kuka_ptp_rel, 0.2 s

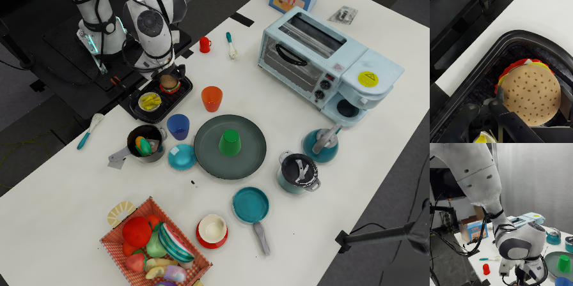R joints 23 5 -24 -156 24 148 23, 346 9 52, -18 18 -97, 72 70 0, 62. Camera 926 -401 880, -29 35 -89, 76 66 1

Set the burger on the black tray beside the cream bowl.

PTP_REL {A1 0.13, A2 0.11, A3 -0.13, A4 0.11, A5 0.10, A6 -0.03, A7 -0.09}
GRIP(22.4)
